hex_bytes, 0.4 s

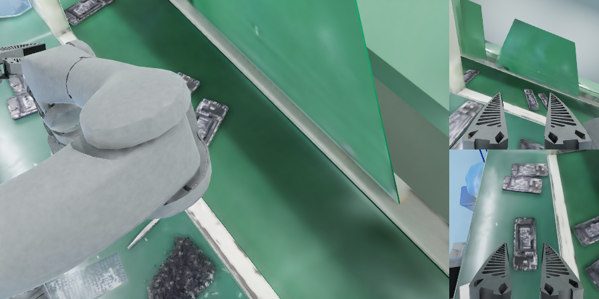R -311 782 479, -20 94 28, 81 0 59, 94. L -362 633 630, 74 39 54, 66 -33 -67, 119. Camera 834, 0 85 53, 100 0 0

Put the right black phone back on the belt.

8087FD86D80080080035080080080080080080001D
